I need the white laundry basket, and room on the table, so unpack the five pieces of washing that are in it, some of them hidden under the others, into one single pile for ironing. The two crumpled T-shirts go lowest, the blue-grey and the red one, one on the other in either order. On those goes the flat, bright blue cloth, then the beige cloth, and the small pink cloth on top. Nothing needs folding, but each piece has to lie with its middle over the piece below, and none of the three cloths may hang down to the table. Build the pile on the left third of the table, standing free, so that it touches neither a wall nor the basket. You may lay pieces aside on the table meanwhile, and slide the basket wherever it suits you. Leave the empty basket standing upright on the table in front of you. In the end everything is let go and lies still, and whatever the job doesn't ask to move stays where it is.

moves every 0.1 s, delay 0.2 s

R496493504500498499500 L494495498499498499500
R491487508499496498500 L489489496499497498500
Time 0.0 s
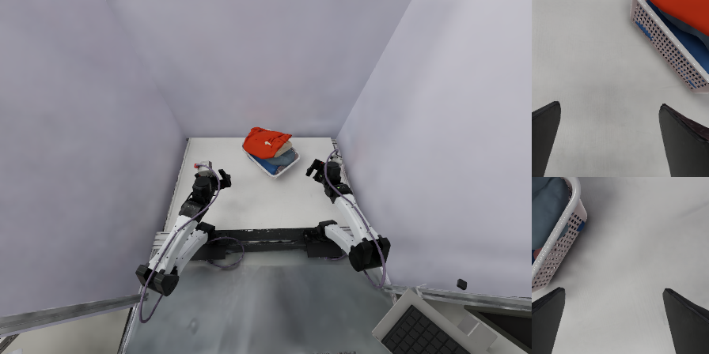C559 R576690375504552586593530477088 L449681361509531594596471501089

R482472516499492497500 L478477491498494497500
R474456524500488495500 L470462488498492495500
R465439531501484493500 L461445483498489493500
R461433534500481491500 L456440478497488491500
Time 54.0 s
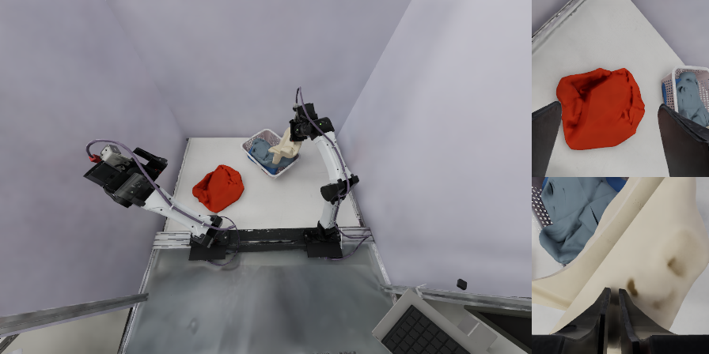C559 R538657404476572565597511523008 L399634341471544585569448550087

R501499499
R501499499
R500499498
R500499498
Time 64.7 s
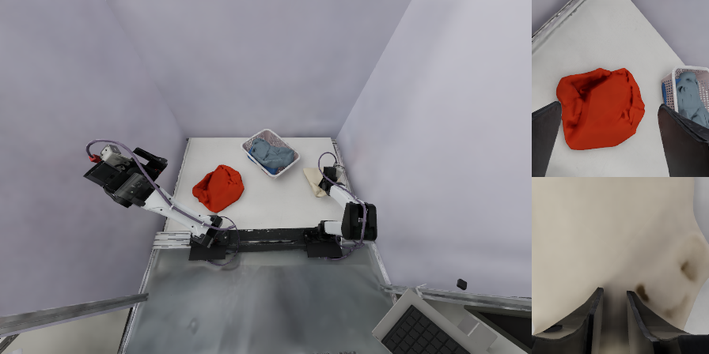C559 R600723372538572558584500445021 L399634341471544585569448550087

R501482502500494500500
R501472503500492500500
R496458505502489500500
R492445510504486500500
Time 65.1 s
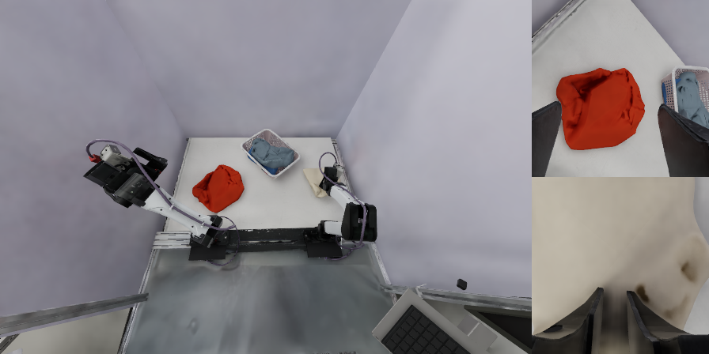C559 R601723371537573557585498448021 L399634341471544585569448550087

R484428513506482501500
R478419514506478501500
R464419521505475501500
R451425526504473501500
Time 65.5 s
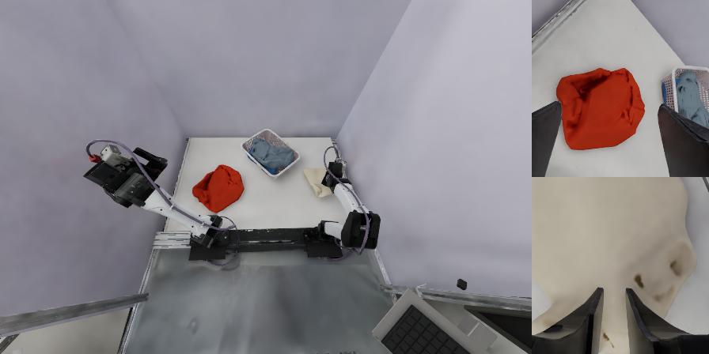C559 R600713372532574560590498456021 L399634341471544585569448550087

R437439534502472501500
R431451540501473501500
R429460543501474501500
R428460544503475501500
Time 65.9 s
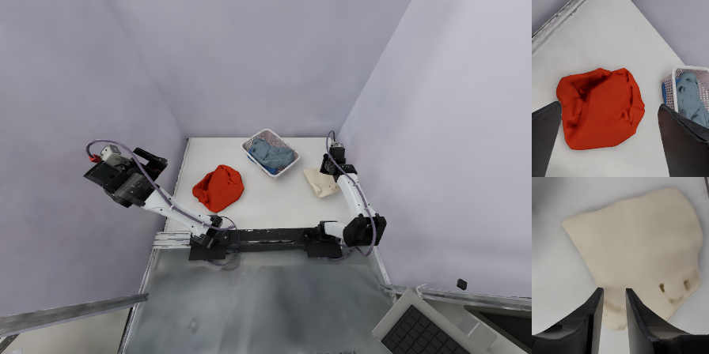C559 R586688381514571569598500481021 L399634341471544585569448550087

R426460545505475502506
R423461546506475502506
R420469544506475502512
R417476542505475502508
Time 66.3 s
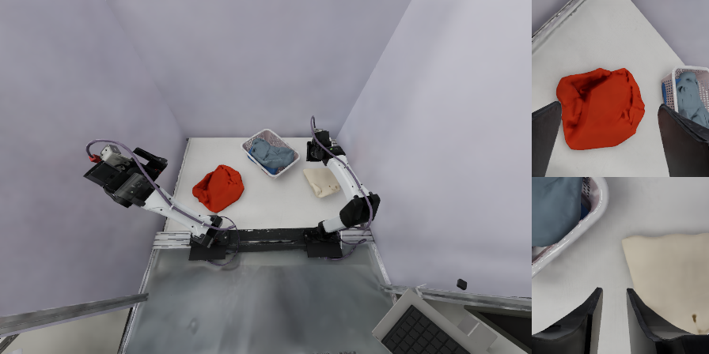C559 R564680395497573568600499506024 L399634341471544585569448550087

R418482538505475503512
R420484535505476503508
R432484529505479503509
R442483524506482503505
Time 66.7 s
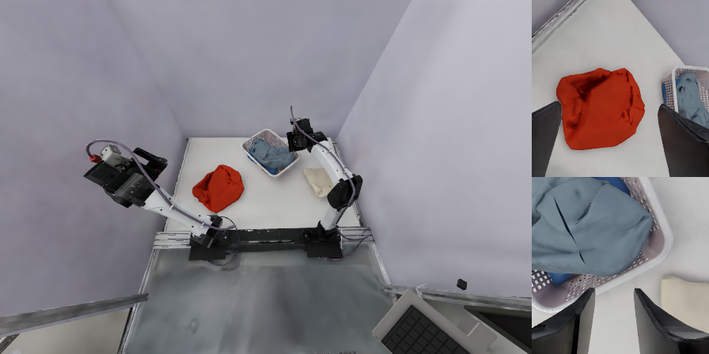C559 R540677407481573566596499529038 L399634341471544585569448550087

R457483516505486504500
R468483510505489504500
R478483506505493504500
R484483503505495504500
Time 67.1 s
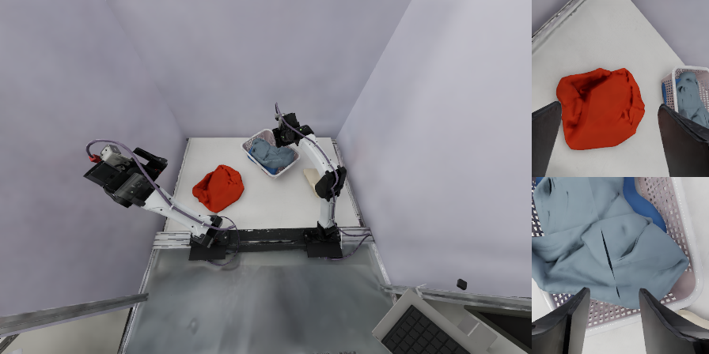C559 R525677415471573562590499543045 L399634341471544585569448550087

R487483503505496504500
R487482503506496504500
R487482504506496504500
R487482504506496504500
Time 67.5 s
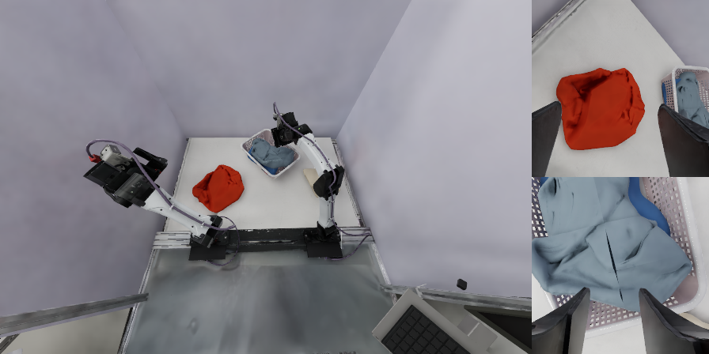C559 R524678415470573561590499544045 L399634341471544585569448550087

R488483504506497504500
R491488504505498503500
R495493504503499502500
R498496503
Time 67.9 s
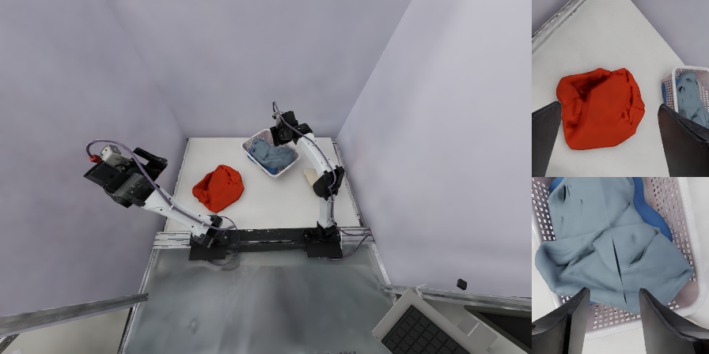C559 R522675415468571562588499547045 L399634341471544585569448550087

R500497502
R500499502
hold
hold
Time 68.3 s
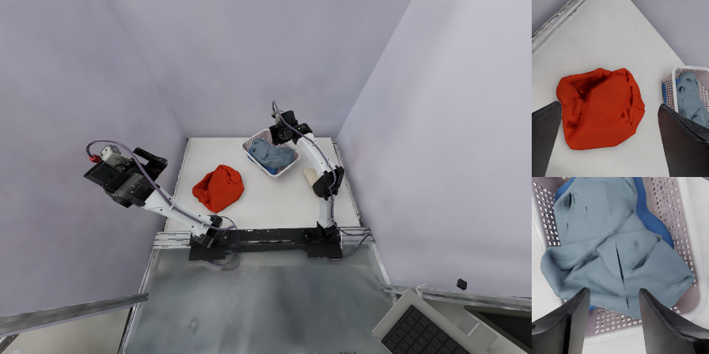C559 R520673416466569564588500548045 L399634341471544585569448550087

hold
R498508501499505498500
R494515501499510497500
R486529501499519494500
R482541502498528491500
R481553503497535489500
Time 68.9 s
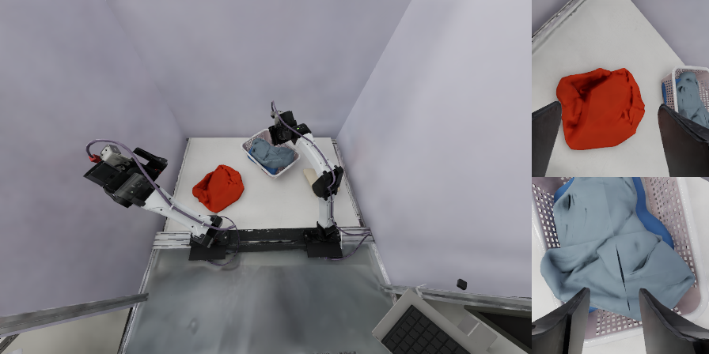C559 R519674416467569564588499547045 L399634341471544585569448550087

R484558504497540488500
R497556502498538489500
R508551499498534490500
R518541494499525492500
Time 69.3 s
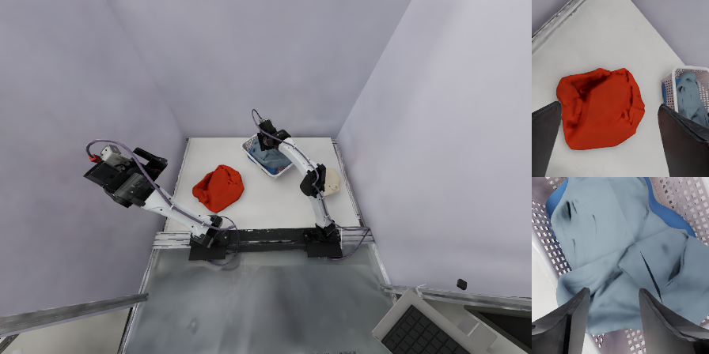C559 R506690417489572568597491525045 L399634341471544585569448550087

R519529495501518494500
R518523494502512496500
R515517493503509497500
R512505494504507499500
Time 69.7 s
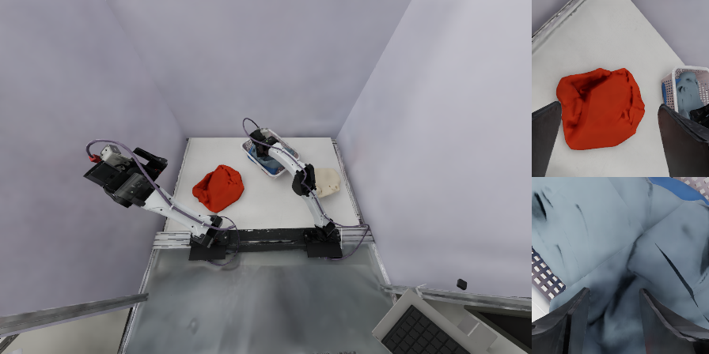C559 R506705416507574566599484507045 L399634341471544585569448550087

R512503496502506499500
R512503496501505499477
R512504494499505498477
R511505493498504499462
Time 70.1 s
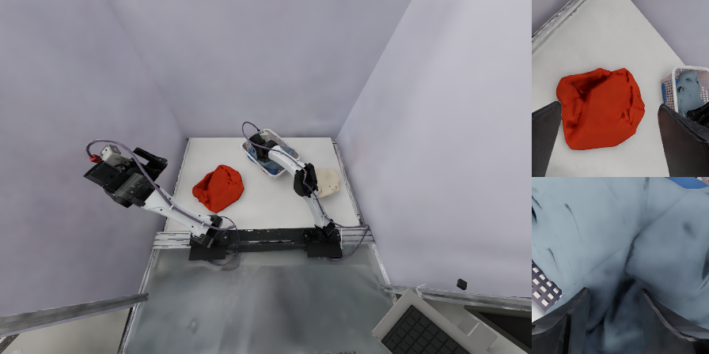C559 R506708416509572569599484504045 L399634341471544585569448550087

R507505494498504500477
R508505494498503499485
R505505493497502500490
R505505494497501500490
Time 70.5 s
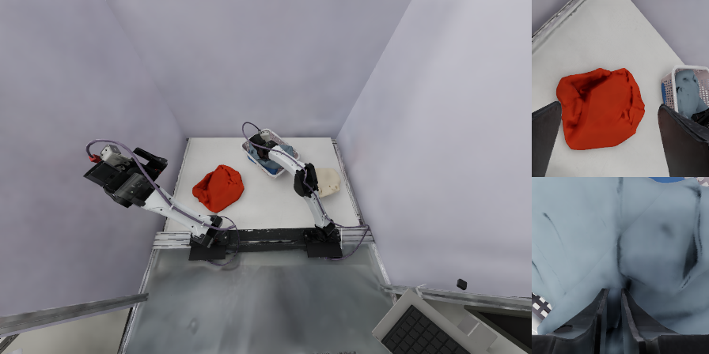C559 R508707416512571570599483500012 L399634341471544585569448550087

R504504494497500499490
R503504494497500499491
R503504494497499498491
R503504495497499498491
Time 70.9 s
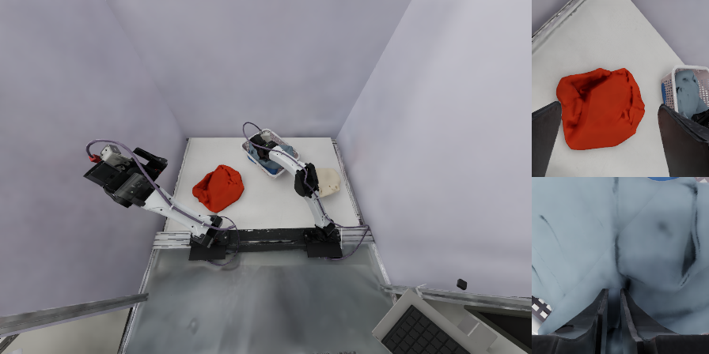C559 R509708416512570570599484498011 L399634341471544585569448550087

R503504495497499498491
R503504495497499498491
R503504495497499498491
R502503496
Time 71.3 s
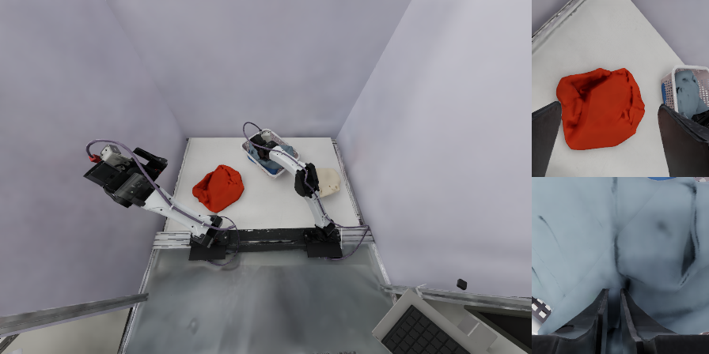C559 R509708416513570570599484498011 L399634341471544585569448550087

R501503497
R501503497
R501502498
R500502498
R500502498
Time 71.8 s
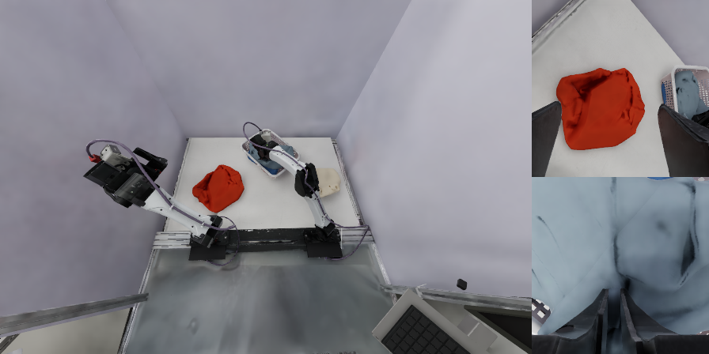C559 R509708415513571570599484498010 L399634341471544585569448550087

R500502499
R500502499
R499502499
R499502499
R499502499
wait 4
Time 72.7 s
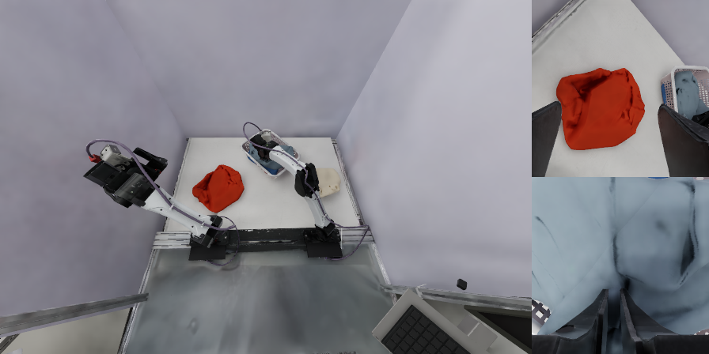C559 R510708415513571569599483498010 L399634341471544585569448550087

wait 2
R499492501501499502491
R499483502502498503491
R498473502504497505491
R498463502505496506491
R496447503508495508491
R495432505512495511491
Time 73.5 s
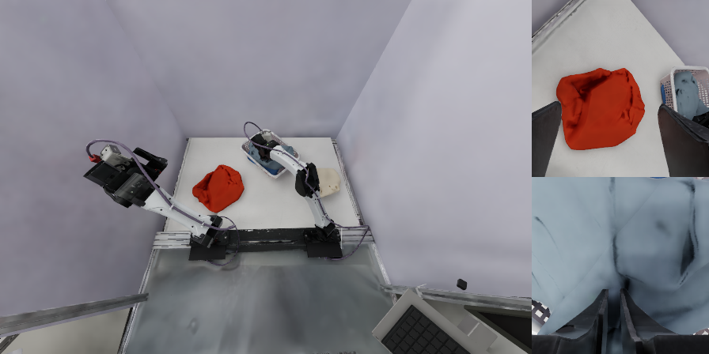C559 R510707414511573567599484501010 L399634341471544585569448550087

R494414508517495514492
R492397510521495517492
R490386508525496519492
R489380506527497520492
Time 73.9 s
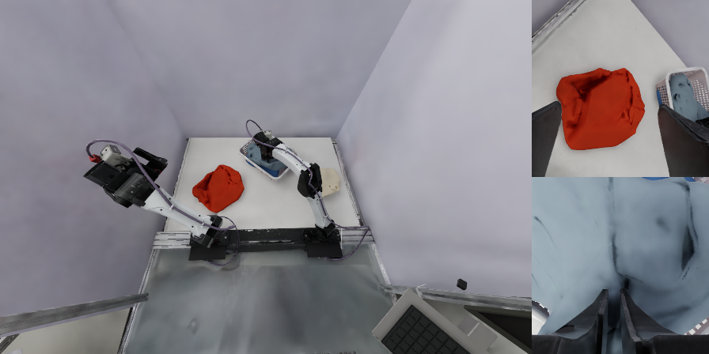C559 R510702409503578563599488510010 L399634341471544585569448550087

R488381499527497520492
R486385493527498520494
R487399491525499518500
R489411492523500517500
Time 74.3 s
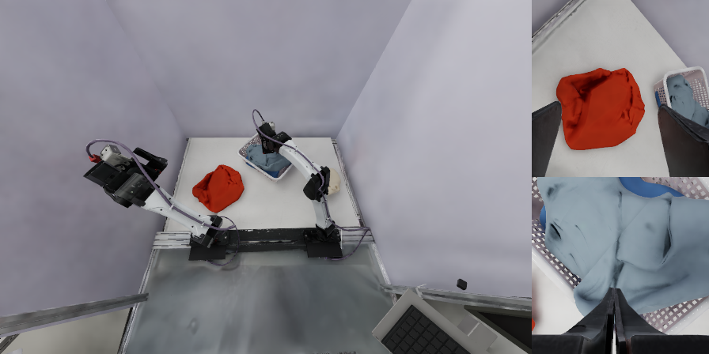C559 R507681406488572568598500518000 L399634341471544585569448550087

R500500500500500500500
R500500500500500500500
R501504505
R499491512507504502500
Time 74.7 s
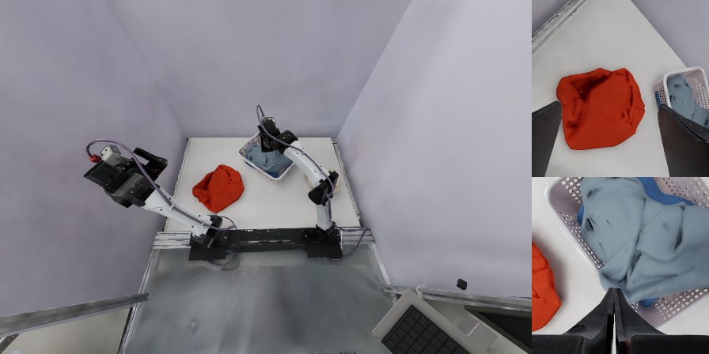C559 R504671398478570568596506526000 L399634341471544585569448550087

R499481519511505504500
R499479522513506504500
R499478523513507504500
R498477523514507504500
